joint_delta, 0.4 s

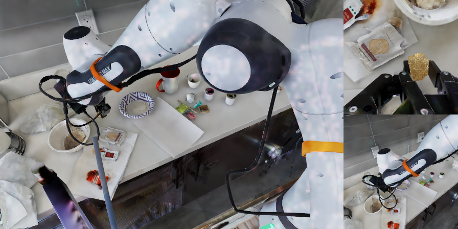R joints 31 38 5 -94 -6 137 107, 581 414 101, 7 5 -100, 93 35 9, 33. Camera -22 374 747, 58 -25 -78, -39 -92 0

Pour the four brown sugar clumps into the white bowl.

R523582554618439492276467
